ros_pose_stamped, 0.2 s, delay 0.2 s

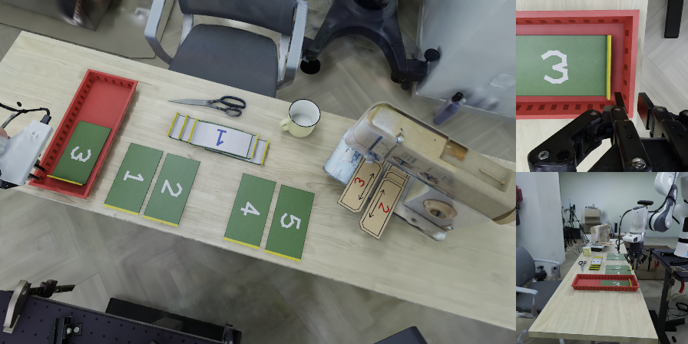R 450 303 129, -1 -1 -100, -100 4 1, 22. Camera 302 -248 910, 34 1 -94, 21 -98 6
pose: {position: {x: 0.4497, y: 0.3030, z: 0.1287}, orientation: {x: 0.694, y: -0.720, z: 0.000, w: 0.005}}
gripper: {position: 0.0218}

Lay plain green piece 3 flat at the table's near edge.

pose: {position: {x: 0.4650, y: 0.2948, z: 0.0749}, orientation: {x: 0.695, y: -0.719, z: 0.001, w: 0.004}}
gripper: {position: 0.0219}
